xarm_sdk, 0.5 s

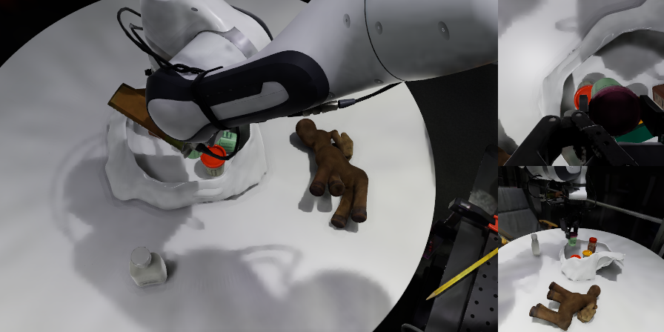R 685 60 163, 3 1 -100, 100 -9 3, 51. Camera 349 443 929, 25 -43 -87, -87 -49 0
arm.set_servo_cartesian([684.5, 59.6, 163.4, 178.3, -0.9, 84.7])
arm.set_gripper_position(515)

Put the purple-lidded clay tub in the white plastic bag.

arm.set_servo_cartesian([730.3, 62.6, 64.2, 180.0, -0.1, 80.5])
arm.set_gripper_position(104)
